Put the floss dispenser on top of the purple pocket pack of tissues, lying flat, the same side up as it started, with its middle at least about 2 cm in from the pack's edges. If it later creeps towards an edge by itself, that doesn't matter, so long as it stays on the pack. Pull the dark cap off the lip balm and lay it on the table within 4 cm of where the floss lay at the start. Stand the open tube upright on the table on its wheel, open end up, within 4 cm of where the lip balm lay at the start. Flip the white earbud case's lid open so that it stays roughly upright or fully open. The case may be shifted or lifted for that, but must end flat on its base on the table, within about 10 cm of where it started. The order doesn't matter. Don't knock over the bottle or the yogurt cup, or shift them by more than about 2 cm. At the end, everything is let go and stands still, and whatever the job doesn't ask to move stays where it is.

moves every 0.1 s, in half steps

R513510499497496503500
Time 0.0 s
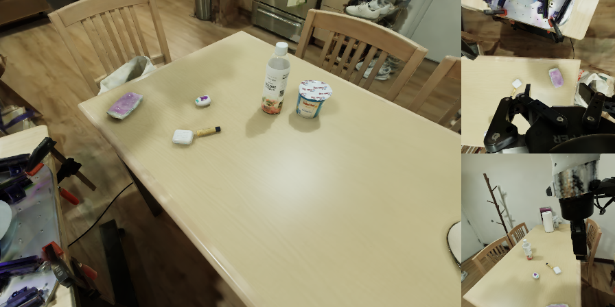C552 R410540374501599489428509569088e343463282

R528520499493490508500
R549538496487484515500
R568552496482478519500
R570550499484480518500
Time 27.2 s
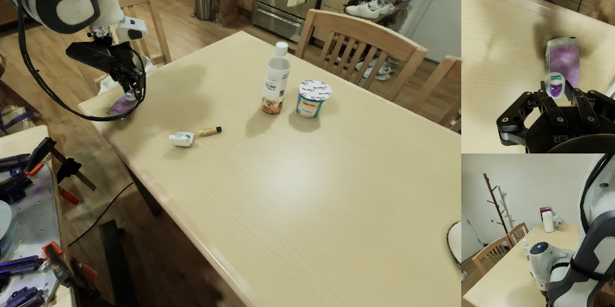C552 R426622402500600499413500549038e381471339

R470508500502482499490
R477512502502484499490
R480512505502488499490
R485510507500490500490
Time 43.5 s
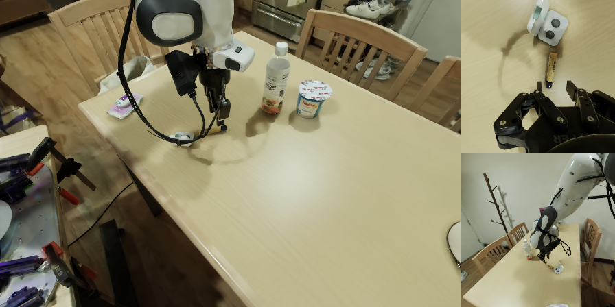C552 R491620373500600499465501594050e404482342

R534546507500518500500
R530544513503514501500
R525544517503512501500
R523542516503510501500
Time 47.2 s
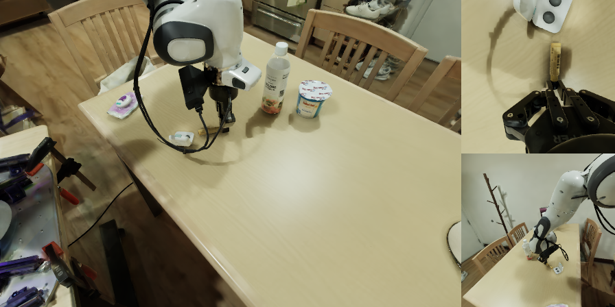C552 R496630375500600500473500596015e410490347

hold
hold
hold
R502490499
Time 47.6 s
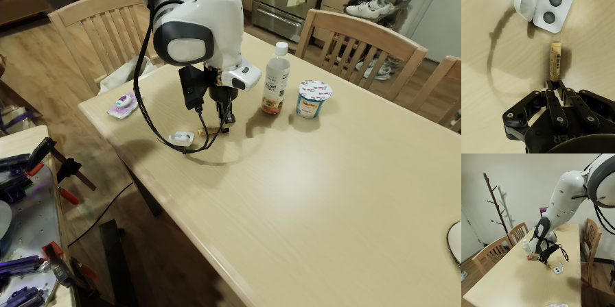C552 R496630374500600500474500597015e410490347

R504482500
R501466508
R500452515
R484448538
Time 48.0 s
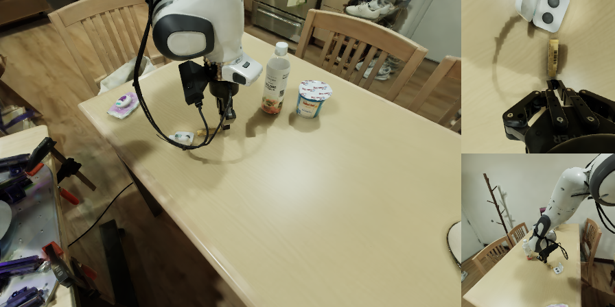C552 R496627375500600500474501597015e409489346

R470448560
R471464552
R463480558
R459492560
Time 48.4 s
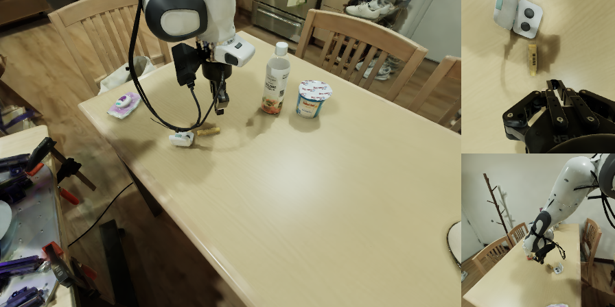C552 R491621384500600500474500597015e404485347

R454498564
R451508572
R454514573
R460518566
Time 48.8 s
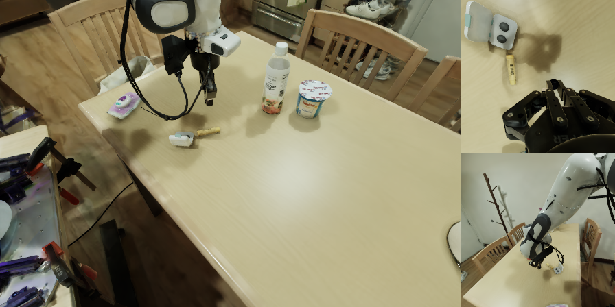C552 R484621393500600500474500597015e400485349

R475520551
R486528541
R495532533
R499536531
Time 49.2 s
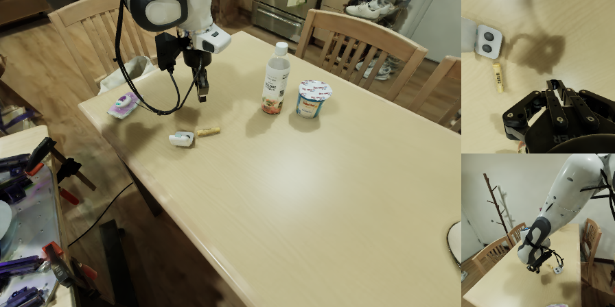C552 R478623399499600500474500597015e398486351

R503536531
R505532531e516526517
R507528530e516524512
R511528526
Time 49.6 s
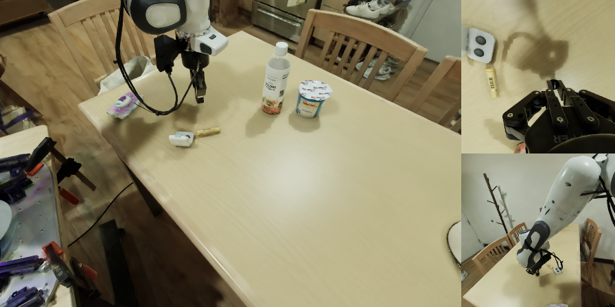C552 R476625402498600499474501597015e398488353

R515530519
R519532518
R520532515
R518528516
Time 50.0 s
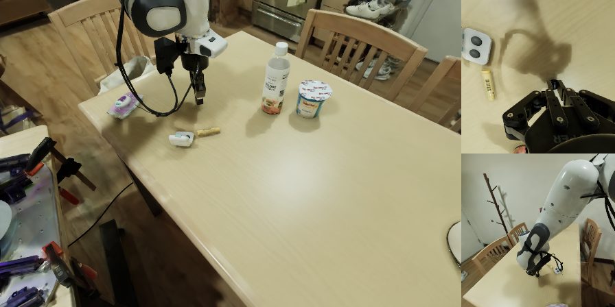C552 R476627402498600499474501597015e399489353

R518522516
R518518516
R518516516
R518516516
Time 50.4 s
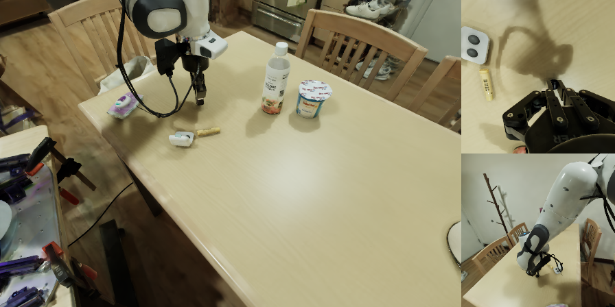C552 R476628403499600499474501596015e399490354

R516516512
R512512508
R506508504
hold
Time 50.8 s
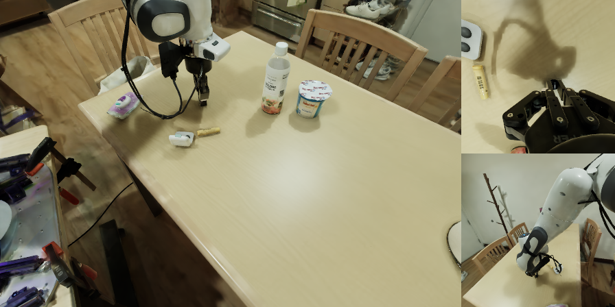C552 R478630404500600500474500596015e401492355

hold
hold
hold
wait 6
R497498499500500500529
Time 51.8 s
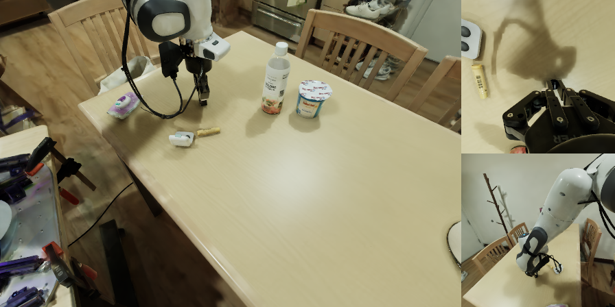C552 R478630404500600500474500596015e401492355

R497498499500500500529
R497498499500500500528
R497498499500500500519
R497498499500500500510
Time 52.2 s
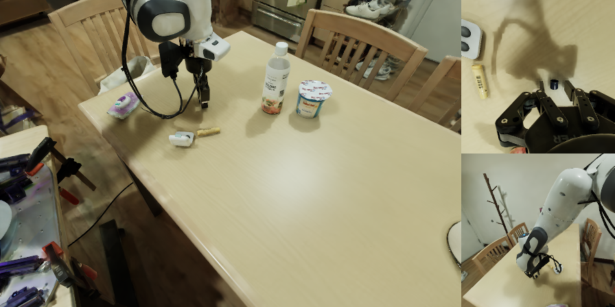C552 R478630404500600500474500596043e401492355

hold
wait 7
R501488497
R501480497
R503464492500502504500
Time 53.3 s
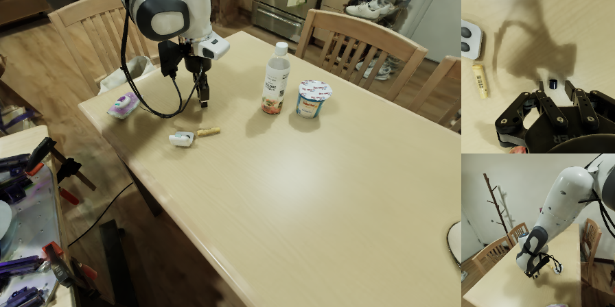C552 R478629404500600500474500596044e401491354

R504452485499504507500
R508448468496508520500
R508448455492512530500
R516456442491516539500
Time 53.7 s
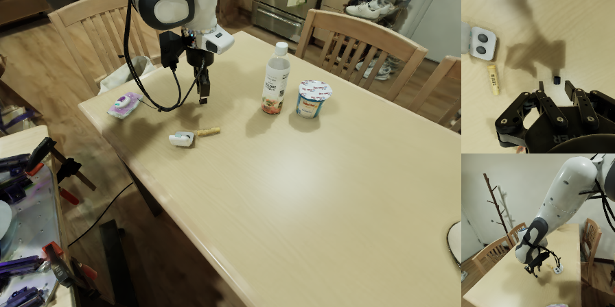C552 R479623400493600498478500597044e402488351

R527464438492518545500
R533474437491520548508
R535482441494520551508
R536496449494520551512
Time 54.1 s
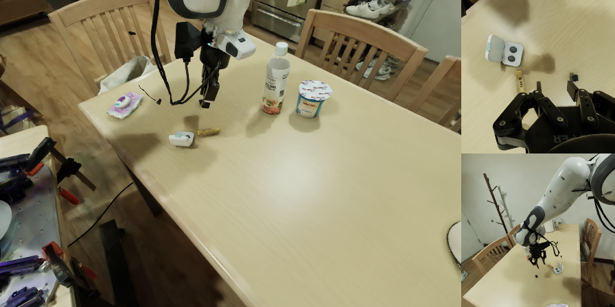C552 R482616387470595495488501599052e410489346

R535506456497520552506
R534516463500518553507
R530520469502518549500
R528522483504512538500
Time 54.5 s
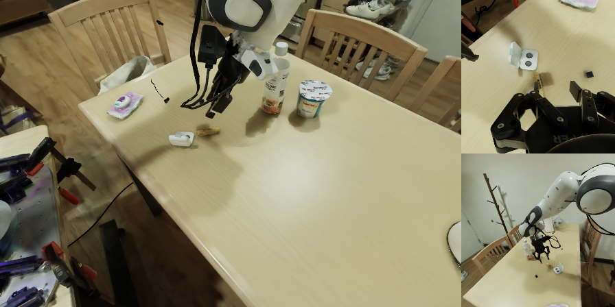C552 R486615377449586498499502600060e421497343

R525522491504510533500
R517520499504508529500
R515516504506508528500
R513516505504508524500
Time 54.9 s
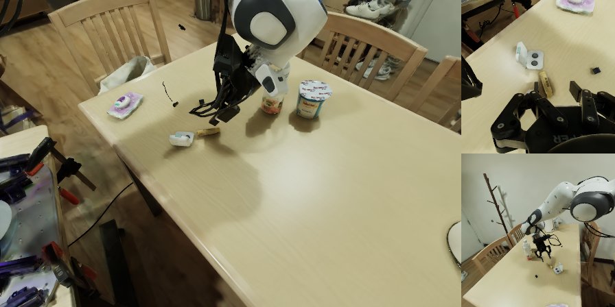C552 R488616373439579500503502600060e429505340

R511514506505506522500
R511514506506506519500
R510514507506506519500
R509514505506506519500
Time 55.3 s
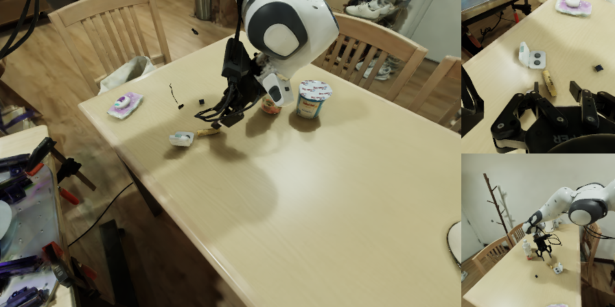C552 R489617371434575502506502600060e433511338

R508514507506506517500
R505514511506504513500
R503512516505502511500
R500508520506502508500
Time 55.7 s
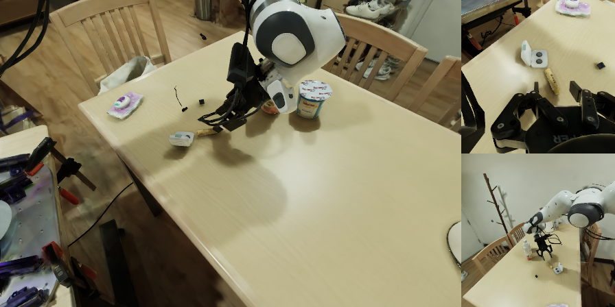C552 R490618369432573503507502600060e435514337

R498506521506502508500
R497506519506502508500
R500506515505500506500
R504504509
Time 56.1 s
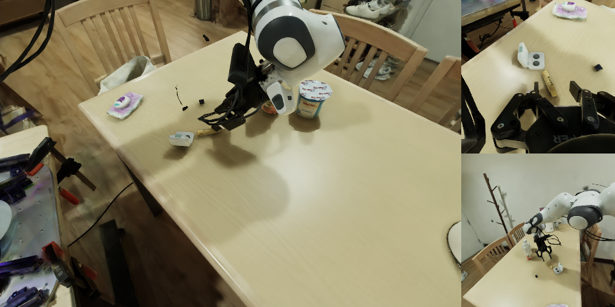C552 R489619371429571505508501600060e436517337

R505502506
R504498505
R502496504
R500496500
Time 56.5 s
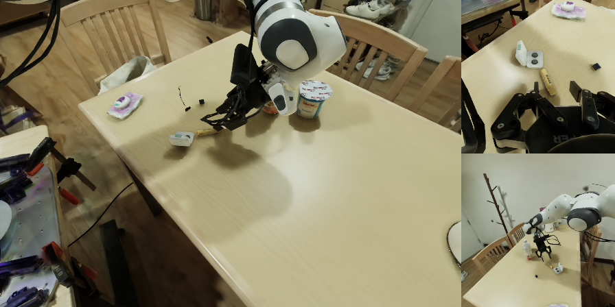C552 R490619372429570505508500600060e437519336

R497496499
hold
R497498497
R497498497
R497498497
R497498497
R497498497
R497498497
R489510496500502500500
R483522497500504500500
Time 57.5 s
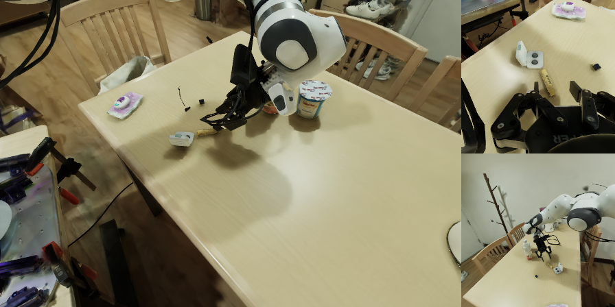C552 R490620372429570505508500600060e437519336

R486522498
R486528502501504497491
R489528505502504495491
R490528507502502495493
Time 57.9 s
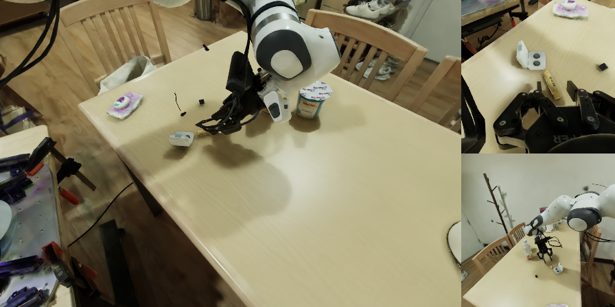C552 R487623371428569506509501600051e437519337

R490524507502502495500
R493520508502502495500
R494520507504502494500
R496518506504500494500
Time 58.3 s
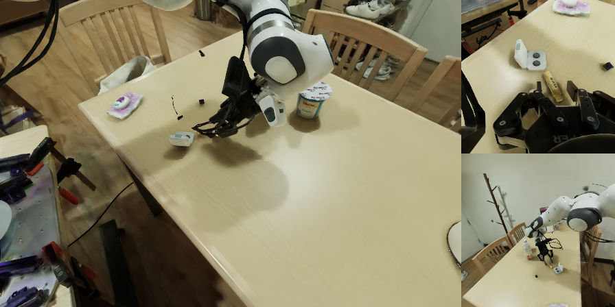C552 R485626371428569506510502599051e436518338

R496520506504500494500
R499516507504500494500
R501512506504500494500
R503506507504500494500
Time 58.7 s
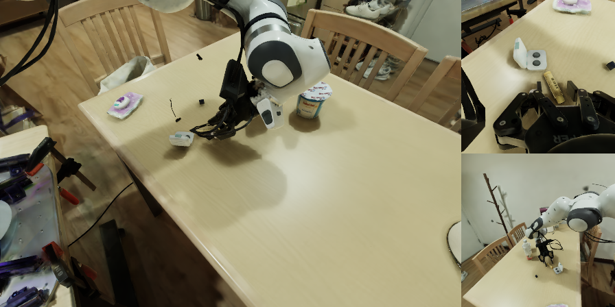C552 R484628371428569506511502599051e436518338

R505504506504498494500
R507504506506498493500
R507504506504498494500
R504502505505500496500
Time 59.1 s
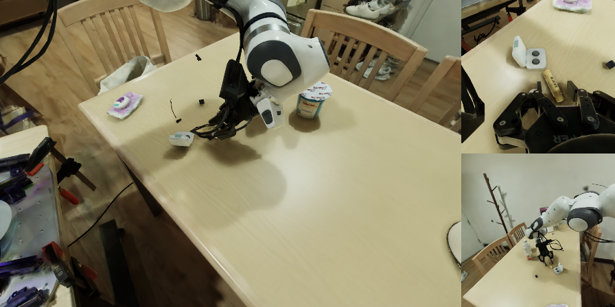C552 R485628371429570507511502599051e436518338

hold
hold
hold
hold
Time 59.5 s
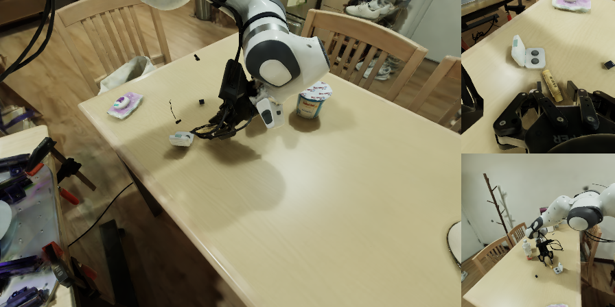C552 R485628372430571508511500599051e435517338

hold
R500502500500500500460
R500502500500500500460
R500500500500500500460
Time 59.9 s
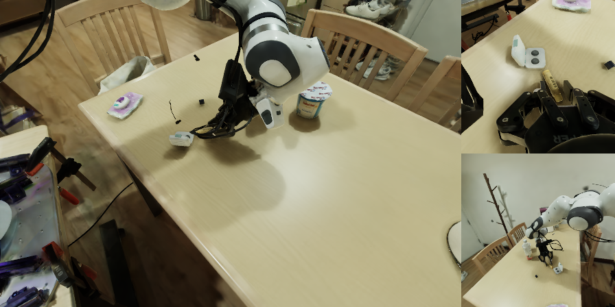C552 R485628372430571508511500599034e435517338

R501500502500500500462
R501500502500500500471
R500500500500500500481
R500502500500500500485
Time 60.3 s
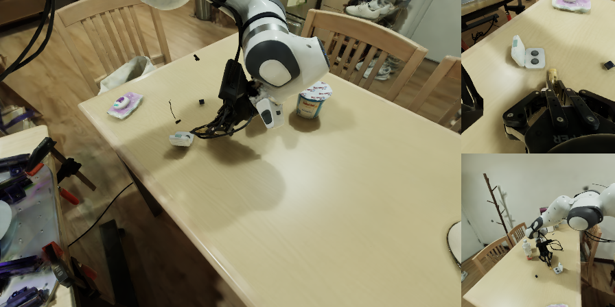C552 R485628372430571508511500599015e435517338

R500502500500500500485
R500500500500500500485
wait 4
R500496500498500496490
R500490500499500494490
R500480500496500482490
R499470498496498471490
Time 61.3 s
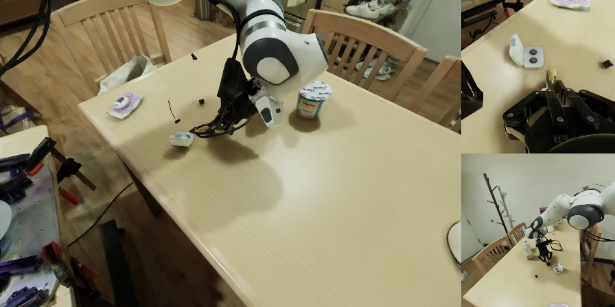C552 R486628373433574509512499599015e433513339

R495464494493498459490
R489460490491498451490
R482460484491498449490
R476464480492498447490
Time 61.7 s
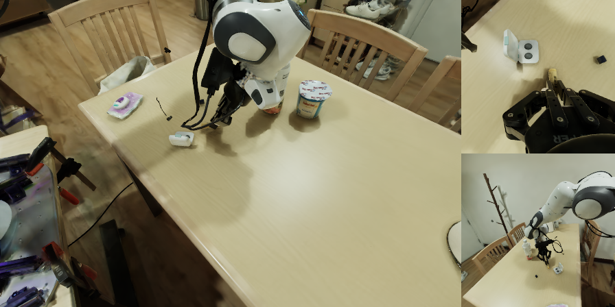C552 R488625375453588507512499599015e423499343

R474468477492498447490
R478470475492498447490
R480472476490498448490
R484470479490500448490
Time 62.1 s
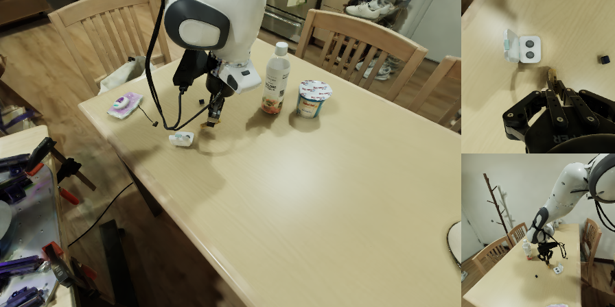C552 R486623374479598503510499599015e409486344

R487472482492502447490
R489472485492502447490
R492474486493502446490
R495474489493502446490
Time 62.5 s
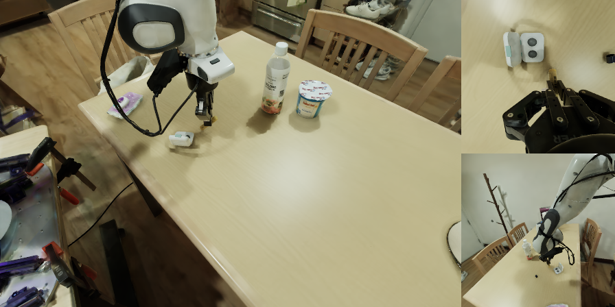C552 R485621373507600500510499599015e398480344

R499476492493502446490
R502478495493500446490
R507480497493500446490
R510484498493500444490
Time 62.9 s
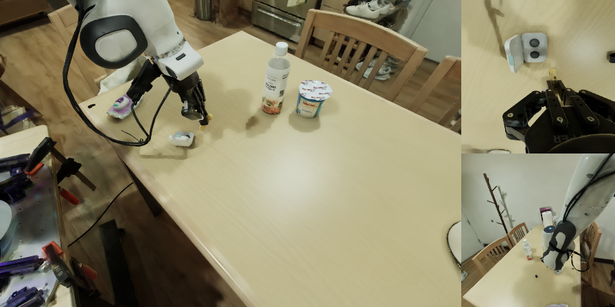C552 R483619372533594498510499599015e388479348

R517488499492500442490
R522494501491500441490
R528498503492502442490
R531500506491502445490
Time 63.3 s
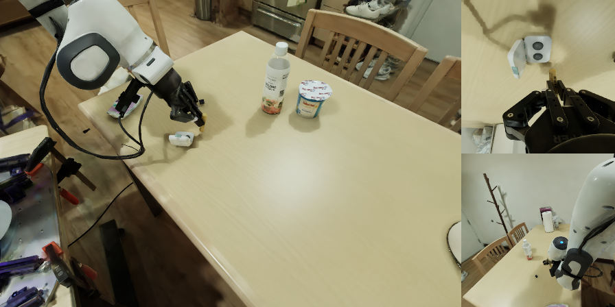C552 R481619370556583495510499599015e377486358

R535504509493502455490
R536506512494500463490
R535506515496500476490
R534506518497500484490
